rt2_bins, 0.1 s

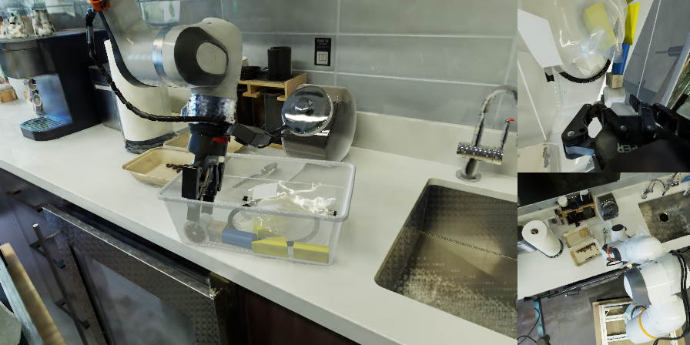R 379 45 54, -37 -12 -92, -79 -48 39, 61. Camera 78 -447 420, 61 65 -45, 71 -70 -6

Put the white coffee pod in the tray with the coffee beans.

0 128 128 126 128 127 128 75
